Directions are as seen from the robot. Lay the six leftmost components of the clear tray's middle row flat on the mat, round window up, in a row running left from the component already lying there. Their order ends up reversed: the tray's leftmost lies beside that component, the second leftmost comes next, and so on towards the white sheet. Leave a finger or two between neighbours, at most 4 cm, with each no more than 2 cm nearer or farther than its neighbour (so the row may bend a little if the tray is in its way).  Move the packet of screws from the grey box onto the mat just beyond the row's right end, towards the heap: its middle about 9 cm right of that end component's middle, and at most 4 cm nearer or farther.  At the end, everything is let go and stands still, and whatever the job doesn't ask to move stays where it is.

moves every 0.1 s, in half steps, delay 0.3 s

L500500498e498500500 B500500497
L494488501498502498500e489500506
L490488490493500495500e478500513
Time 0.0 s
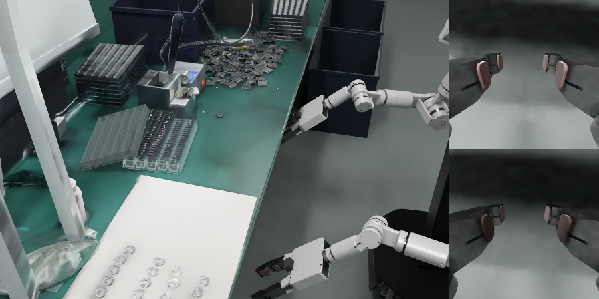C536 R560868782427566515520500598101e721813760 L531885576426566515519500598102e691816537 E500528

L488484482491500494500e469498516
L490480480490502490500e461496518
L493476477489502488500e451494522
L498472480487502486500e448492525
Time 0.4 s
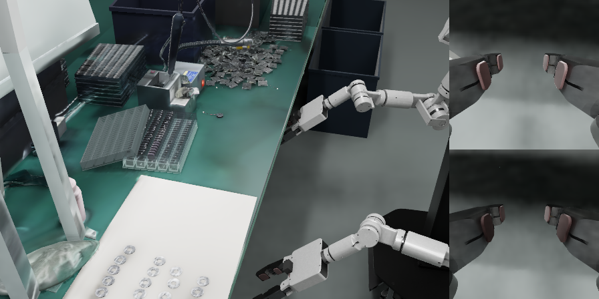C536 R560868782427566515520500598101e721813760 L531886571430570510518504598102e687816538 E500528

L507468484486504482500e440488528
L514462489490508480500e437486531
L524456495492512479500e435482531
L533450504492514479500e435478531
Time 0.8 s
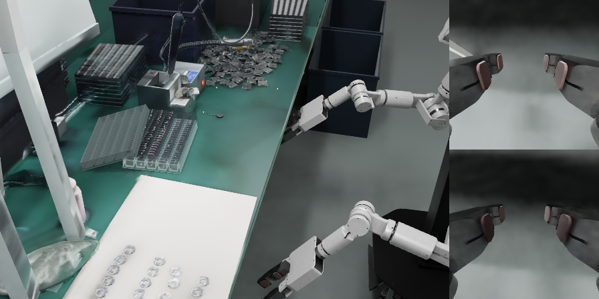C536 R560868782427566515520500598101e721813760 L534883562442582502521513597102e675814543 E500528

L541446512493518477500e435474531
L548442517495520476500e433470532
L553436520496522478500e439470531
L558434523498524480500e443468530
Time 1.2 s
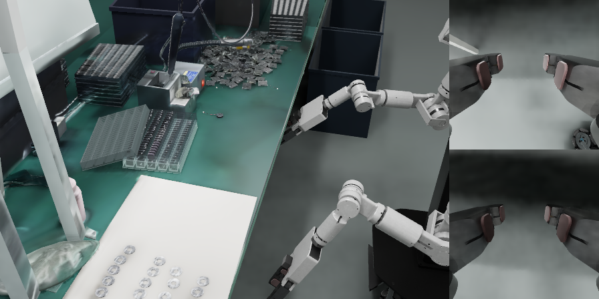C536 R560868782427566515520500598101e721813760 L543876561458591501533514594102e664810549 E500528

L560432525500524480500e446466527
L558434525500524482500e450466524
L553436522501524485500e458470523
L545444520502522489500e467474519
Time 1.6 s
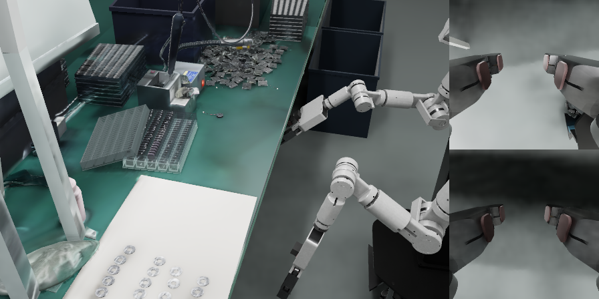C536 R560868782427566515520500598101e721813760 L558864563477597504549508587102e651804554 E500528

L536454517502518491500e473478516
L527466513501514494500e480484512
L512476510500508498500e489490508
L500486508e497496505
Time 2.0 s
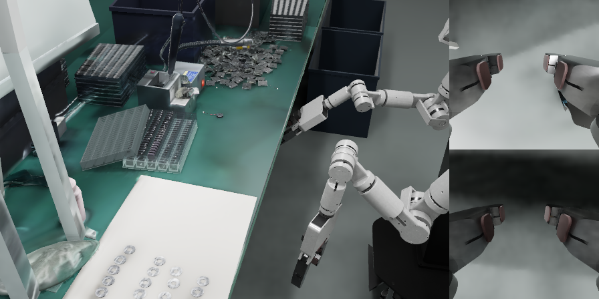C536 R560868782427566515520500598101e721813760 L570854566489599507562501578102e644798558 E500528

L495494507
L495496507
L495494507
L495494507
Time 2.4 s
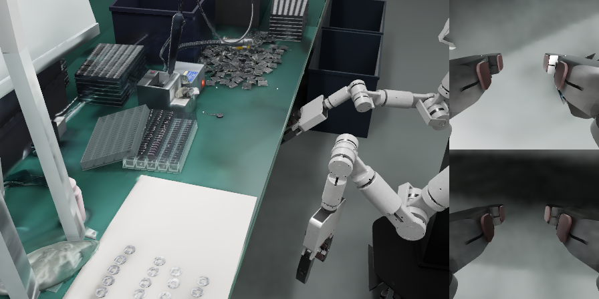C536 R560868782427566515520500598101e721813760 L572851566491599507564500577102e642797559 E500528

L495496507
L497498505
hold
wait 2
R510504498 L498488500502506502500
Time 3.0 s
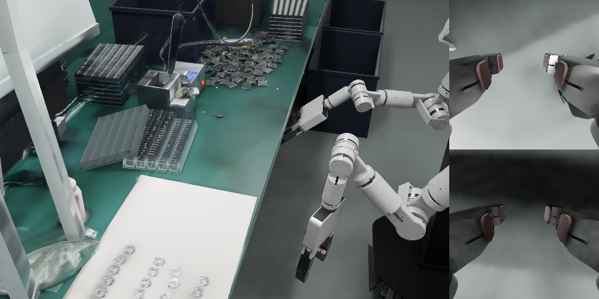C536 R560868782427566515520500598101e722813761 L572851566491599508564500576102e641796559 E500528

R520510498 L496476503502510502500
R522512498e526496538 L493472504502508502500
R524512497e528494549 L493472504502508502500
R525510503 L492474502500510500500
R522510500 L492472502500510500500
R522510498e523494532 L492472502502508502500
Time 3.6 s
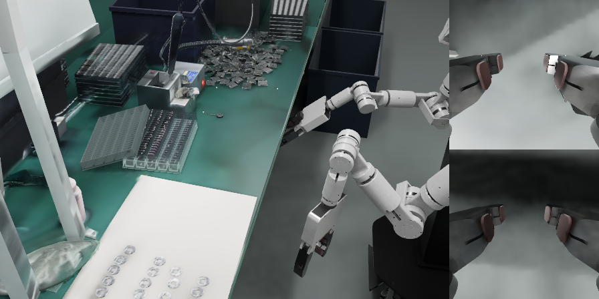C536 R564869782427566515521500598101e726813765 L571846568490599511570499571102e638794559 E500528

R516508497e516490542 L496482501
R516508501 L496482501500506500500
R520508500 L495476503500510502500
R524512497 L493472504502510502500
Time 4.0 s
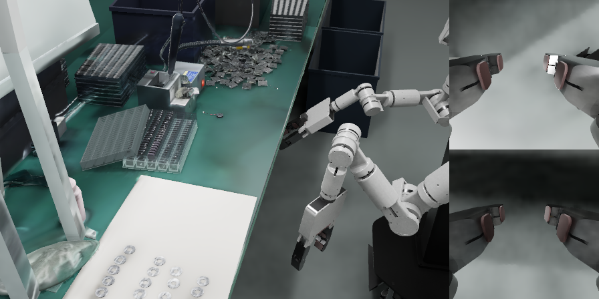C536 R568871782427566515521500598101e731813769 L569840569490599512574499567102e635790558 E500528

R524512497 L493472504502510500500
R524510497e522496516 L492472502500508502500
R524510497e522494518 L494474501500508502500
R522510500 L493472504502510502500
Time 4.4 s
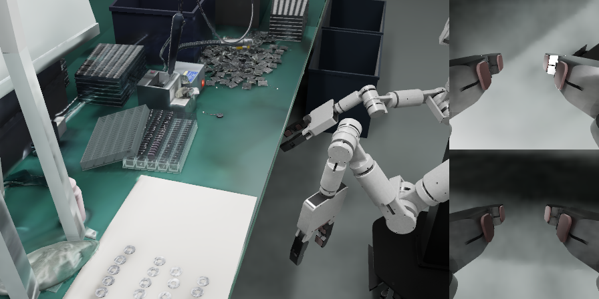C536 R573873780427566515520500598101e735812771 L568834569491599514579499561102e631787557 E500528

R516508497 L494480501502506500500
R516508499 L496482501500506500500e488484511
R520508498 L495476503500508502500e488482511
R524510497 L493472505502508502500
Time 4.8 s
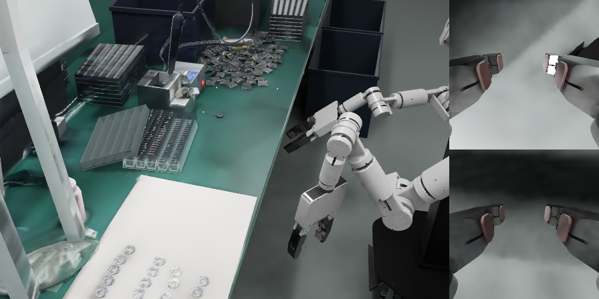C536 R577875780427566515520500598101e740812773 L567829570491598516583499556102e628783557 E500528

R524512497 L494472501502510502500
R522512498 L494472501502510502500
R522510498 L492474502502510500500
R524510497 L493474504500510500500
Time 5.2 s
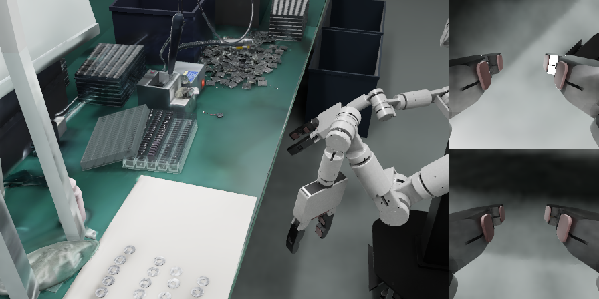C536 R581877779427566515520500598101e744812772 L566824570491598517587499550102e625779558 E500528

R516508499 L494482501
R516508499 L496482501502506502500
R520508498 L496476503502508502500
R524512497 L494472501500508500500
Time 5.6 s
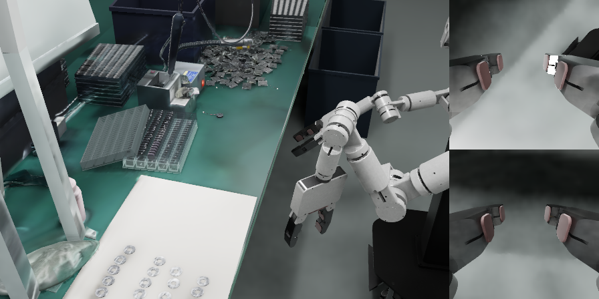C536 R586879779427566515520500598101e749811771 L565819571492598518590499545102e622775557 E500528

R524512497 L494472501502510500500
R524510497 L492472502502510502500
R524510497 L492472502500508502500
R524512497 L495472503502508502500
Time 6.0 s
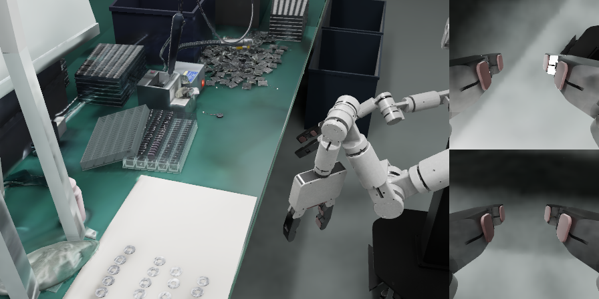C536 R591881778427566515520500598101e754811771 L564812572493598521593499537102e619770556 E500528

R516508499 L496482503502506500500
R516508499 L496482501500506500500
R520508496 L494476501500510502500
R524512497 L492472502502510502500
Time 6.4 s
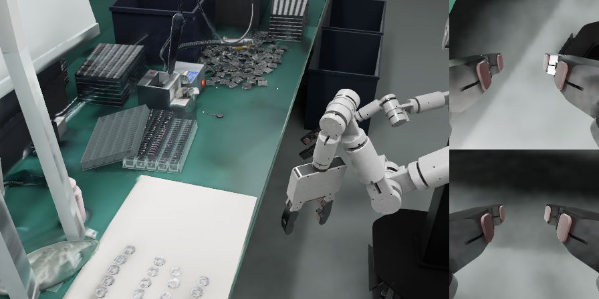C536 R595883778427566515520500598101e759810770 L563808572494597522595499531102e616765555 E500528

R524512497 L494472501502510502500
R526512497 L495472503502510502500
R524510497 L495472503500508500500
R524510497 L494472501500508500500
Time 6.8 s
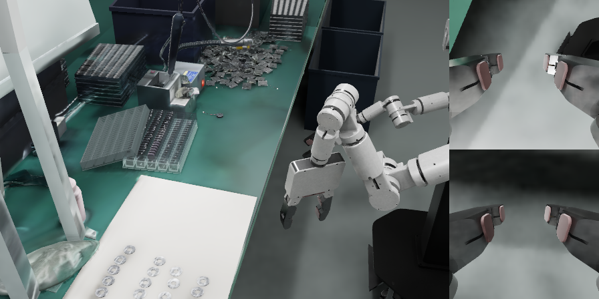C536 R599884778427566515520500598101e763809769 L562803573494597523597500525102e614761554 E500528

R524510497 L496474501502508502500
R524512497 L496474501502508502500
R522512498 L495472503500508500500
R524510497 L494472501500506500500
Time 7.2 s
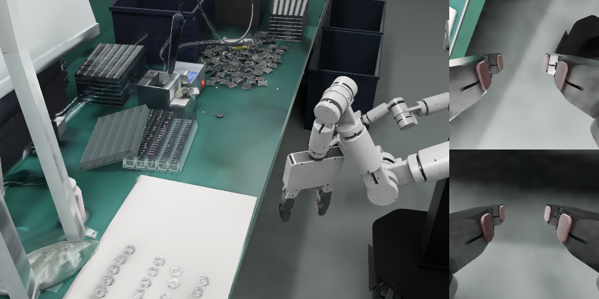C536 R604886777427566515520500598101e768808767 L561797573495597525598500518102e612756553 E500528

R524510495 L496472501500506500500e489474478
R524512497 L496472501500506500500e491474475
R524510497 L495472497500506500500
R516508499 L496480501
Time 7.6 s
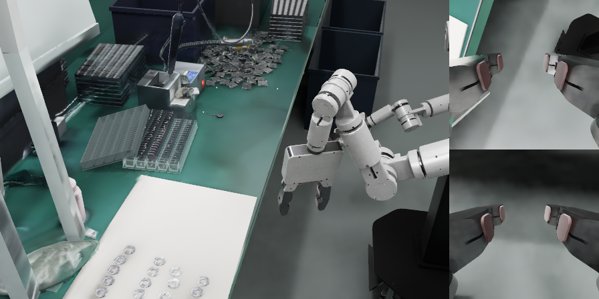C536 R609888777427566515520500598101e772807766 L561791574498597525599499512102e610750552 E500528

R516508497502500498500 L496482501500504502500
R518508498 L496476503
R520510496 L496472503500504500500e494472479
R522510496 L496472501500506500500e493470473
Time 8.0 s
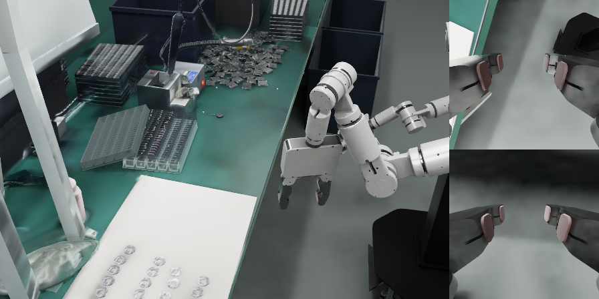C536 R613889776427566515520499598101e776806764 L560786574498597526600500509102e608745549 E500528

R524510497 L498472498
R524510497 L496472501500504500500
R522510498 L496472501500506500500
R518510498 L496478501
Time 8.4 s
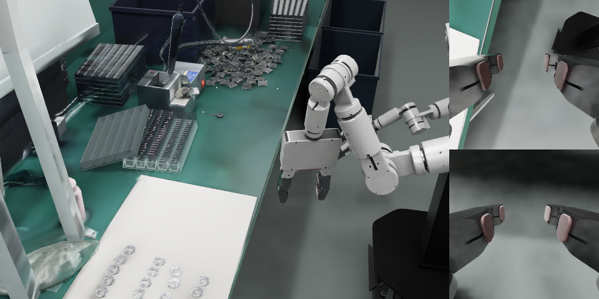C536 R617891776427566515520499598101e779804762 L559780574498597526600500505102e607739546 E500528

R518508498 L496476501500504500500e498474478
R522510498 L498474500e497468474
R522512498 L497472496500504500500
R522512498 L496472501
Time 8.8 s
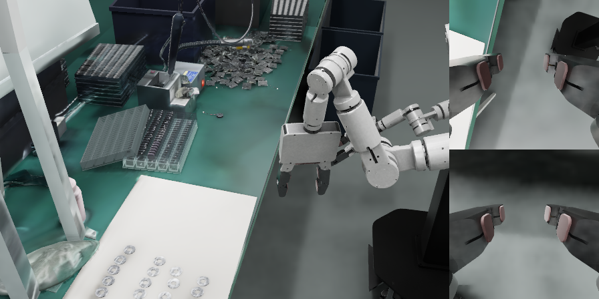C536 R621892775427566515520499598101e783803760 L558775575500597526600500501102e606733545 E500528

R522510498 L496472499500504500500
R524506497 L498470500500506500500
R524506497 L498470500
R520506496 L498474500500504500500
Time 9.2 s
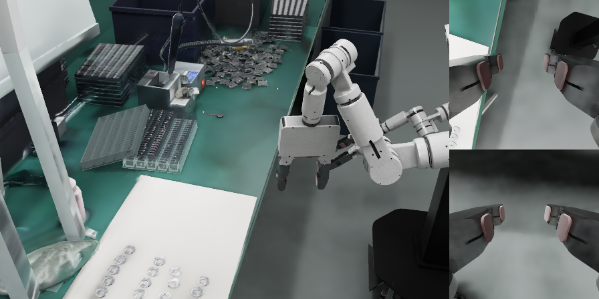C536 R625895775427566515519499598101e786799756 L558769575501597526600500498102e606727541 E500528

R520508498 L498474500e501464484
R522506498 L498472500500504500500e501462484
R522506498 L498470498498504500500
R520506498 L498470500500504500500
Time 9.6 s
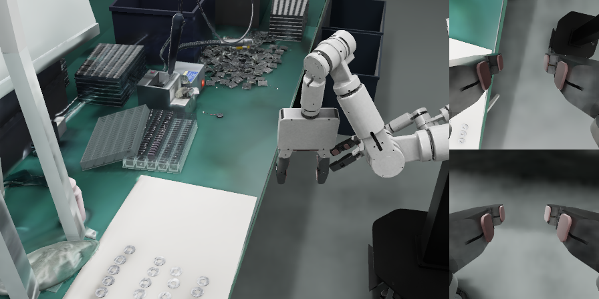C536 R630897774427566515519499598101e787792748 L557762575501596526600500494102e606719539 E500528

R522508500 L498470500500506500500
R522506498 L496470501
R522506498 L496470501500504498500
R518506498 L498474500
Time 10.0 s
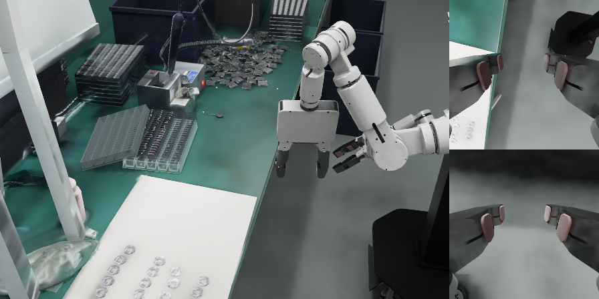C536 R635899774427567515519499598101e786787741 L557758575502597526600500491102e606713538 E500528

R510502500 L498474500500504500500
L498478500
L500480500500502500500
L498482502
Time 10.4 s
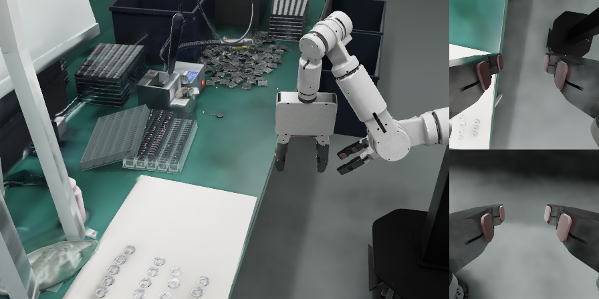C536 R639901773427567515520499598101e783781733 L556752576503597526599500488102e606705538 E500528

L498482502500502500500
L500484500
L498486500500502500500
R500504498 L498488500
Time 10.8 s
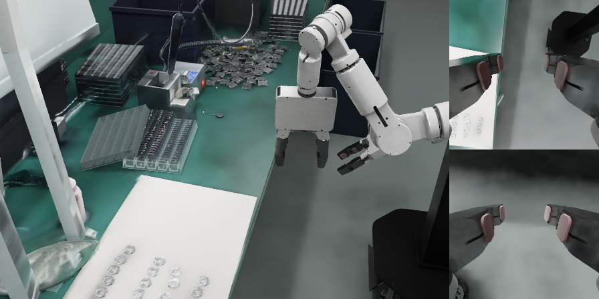C536 R639900773427567515520499598101e780778730 L556749576504597526599500486102e606701538 E500528

L500488500500502500500
R500506498 L498490500
R502504500 L500490500
R500506500e481490487 L500492500500502498500
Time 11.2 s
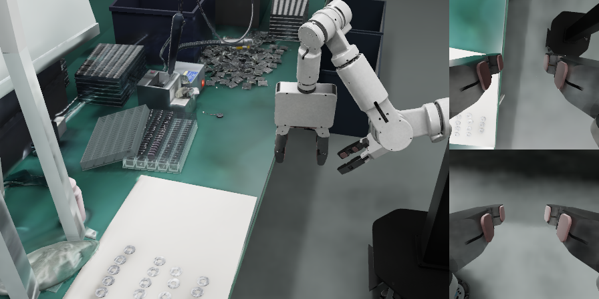C536 R638899773427567515520499598101e778776729 L556746576504597526599500485102e606698538 E500528

L498490500
L500492500
R502504498 L500494500
R502504500 L498494500500502500500
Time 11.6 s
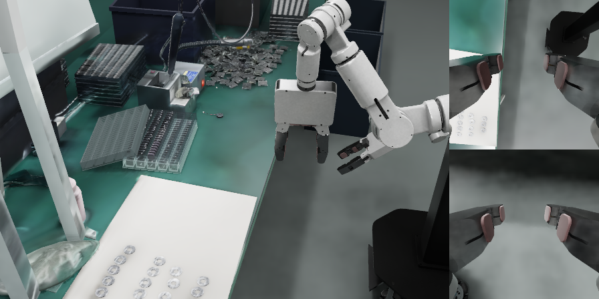C536 R639900773427567515520499598101e776775728 L556745576504597526599500484102e606696538 E500528

L498492502
L500494502
L500494500
Re488494492 L498492500
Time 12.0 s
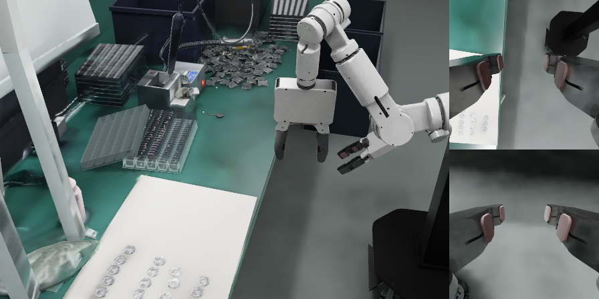C536 R639900773427567515520499598101e775774727 L556744576504597526599500483102e606695538 E500528

L500492500500502498500
L498494500
L498492500
R499504496 L500496500
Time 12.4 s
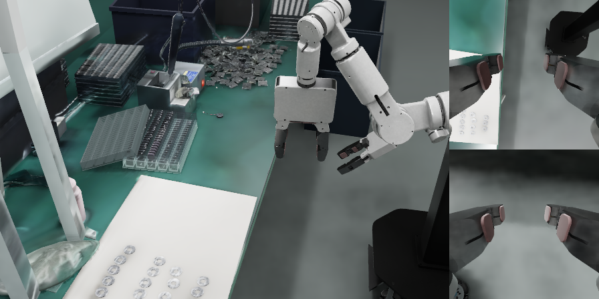C536 R639900773427567515520499598101e774773726 L555742576505597526598500482102e606694538 E500528

R500504498
R500504500
hold
hold
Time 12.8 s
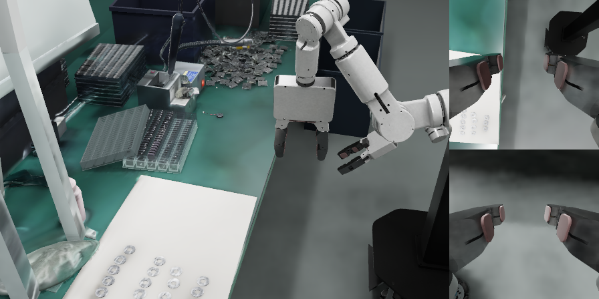C536 R639900773427567516520499598101e773772726 L555742576505597525598500482102e606693538 E500528

hold
hold
B505501500
B510503500
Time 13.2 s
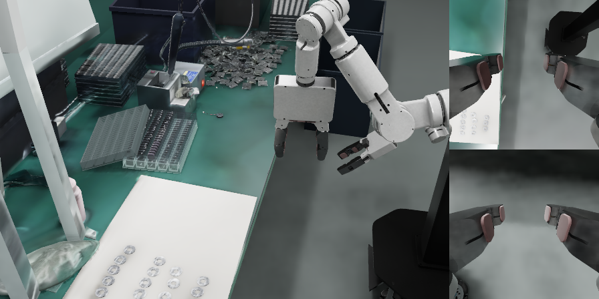C536 R639900773427567515520499598101e771772726 L555742576505597525598500482102e605693538 E500528

B514504500
B518505501
B519505501
B519505500
B519505500
B519506500
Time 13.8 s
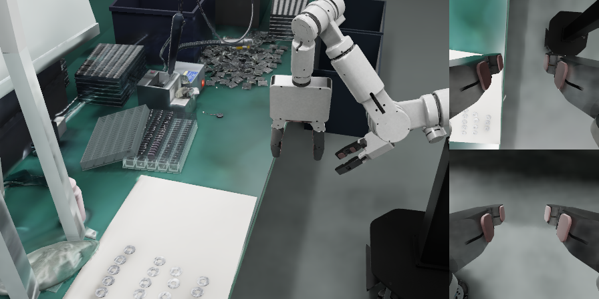C536 R635900773427567515520499598101e769772726 L551742576505597525598500482102e602693538 E500528

B519506500
B519506500
B519505500
B519505500
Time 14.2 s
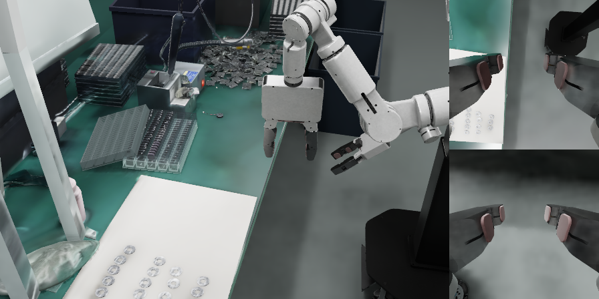C536 R630900773427567515520499598101e763772725 L546742576505597525598500482102e597693538 E500528

B519505500
B519506500
B519506500
B519506501
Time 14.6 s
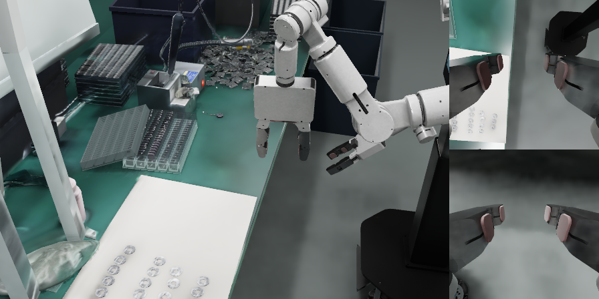C536 R625900773427567515520499598101e758772725 L541742576505597525598500482102e592693538 E500528

B519505500
B519505500
B519505500
B519506500
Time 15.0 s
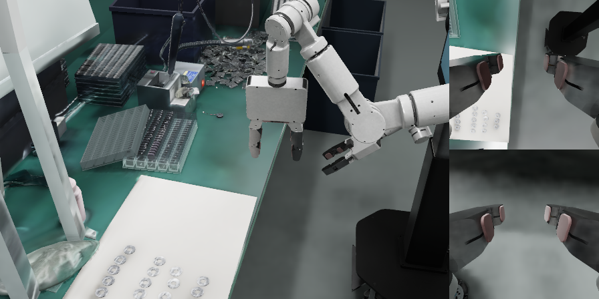C536 R620900773427567515520499598101e753772725 L536742575505597525598500482102e587693537 E500528

B519506500
B519506501
B519506500
B519505500
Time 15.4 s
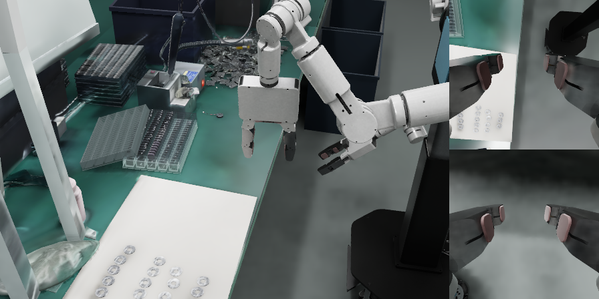C536 R614900773427567515520499598101e748772725 L531742575505597525598500482102e581693537 E500528

B519505500
B519505500
B519505500
B519506501
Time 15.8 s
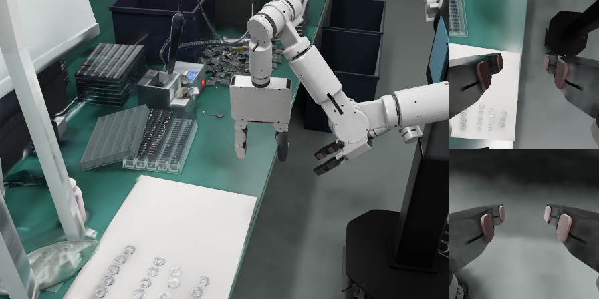C536 R610900773427567515520499598101e743772725 L526742575505597525598500482102e577693537 E500528

B519506500
B519506500
B519506500
B519505500
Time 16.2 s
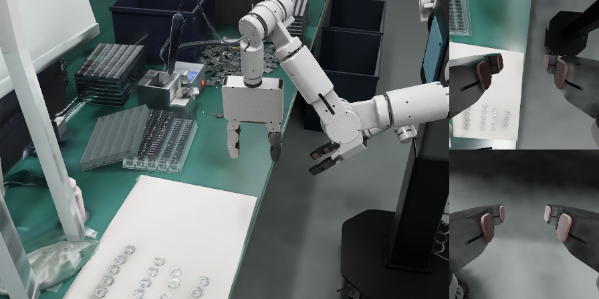C536 R604900772427567515520499598101e738772724 L521742575505597525598500482102e571693537 E500528

B519505500
B519505500
B519505500
B519506500
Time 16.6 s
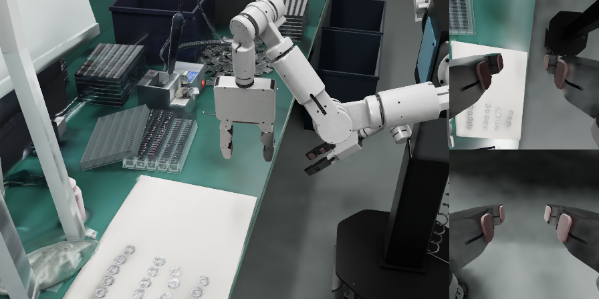C536 R600900772427567515520499598101e733772724 L516742575505597525598500482102e567693537 E500528

B519506500
B519506500
B519506500
B519505500
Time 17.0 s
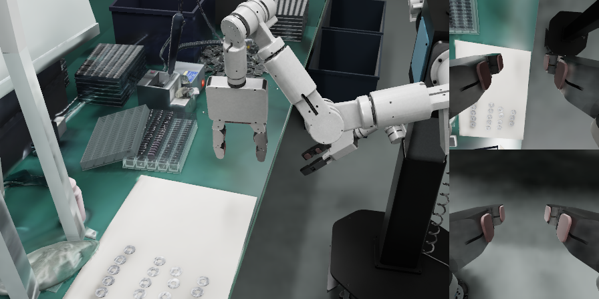C536 R594900772427567515520499598101e728772724 L511742574505597525598500482102e562693537 E500528

B520505501
B520505501
B520505500
B519506500
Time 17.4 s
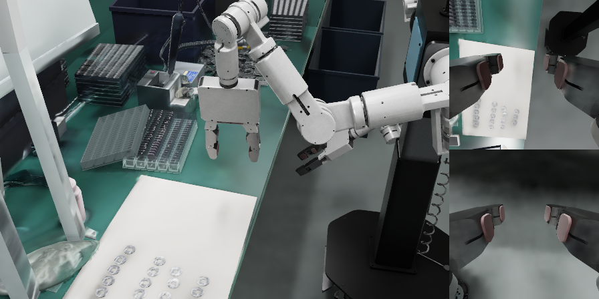C536 R589900772427567515520499598101e722772724 L505742574505597525598500482102e556693536 E500528

B519506500
B519506500
B519506500
B519505500
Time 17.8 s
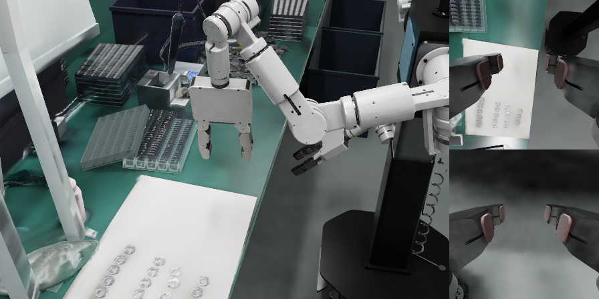C536 R584900772427567515520499598101e718772724 L501742574505597525598500482102e551693536 E500528

B519505500
B514504500
B509503500
B505502500
